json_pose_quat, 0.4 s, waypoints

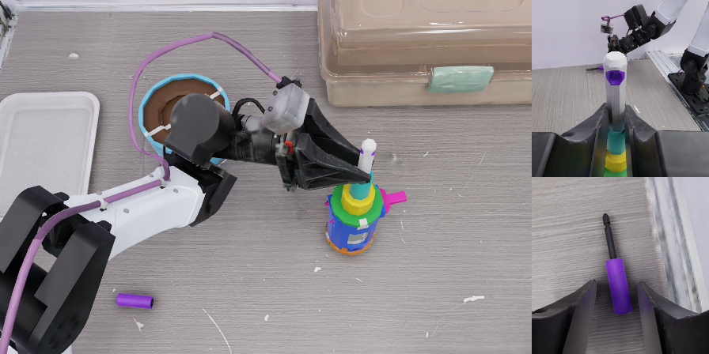R 259 -499 22, 86 -12 -49, -14 -99 -1, 44. L 303 -77 239, -21 -97 14, -98 21 2, 16. Camera 0 8 856, 42 4 -90, 2 -100 -4
{"right": {"position": [0.259, -0.499, 0.022], "rotation": [0.032, 0.862, -0.062, 0.503], "gripper": 0.044}, "left": {"position": [0.303, -0.077, 0.239], "rotation": [0.591, 0.416, -0.507, 0.470], "gripper": 0.016}}

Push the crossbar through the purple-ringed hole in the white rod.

{"right": {"position": [0.260, -0.501, 0.019], "rotation": [0.039, 0.863, -0.064, 0.499]}, "left": {"position": [0.305, -0.077, 0.242], "rotation": [0.589, 0.415, -0.504, 0.475], "gripper": 0.000}}
